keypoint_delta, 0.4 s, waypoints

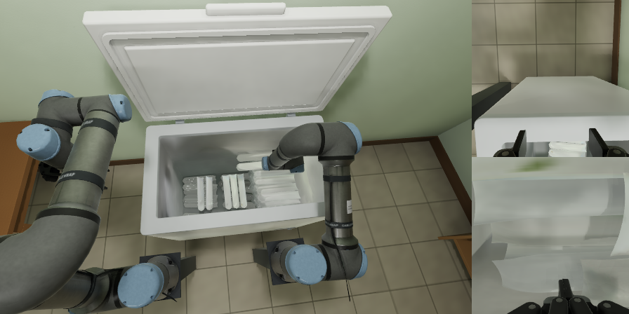R 342 1285 566, -9 97 21, -99 -7 -12, 0. L -434 778 228, 0 100 0, -10 0 99, 64. Camera 1688, 5 92 39, 100 -5 0

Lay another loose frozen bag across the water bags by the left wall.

R503443487495500500504500501 L500500500500500495500500504
